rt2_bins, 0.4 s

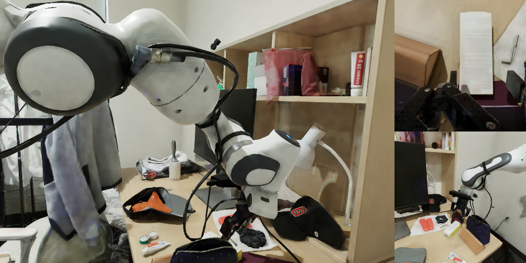R 677 -18 77, -7 41 -91, 98 17 0, 64. Camera 234 -495 472, 54 83 -14, 84 -55 2

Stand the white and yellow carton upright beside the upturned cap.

0 126 145 105 145 130 128 69
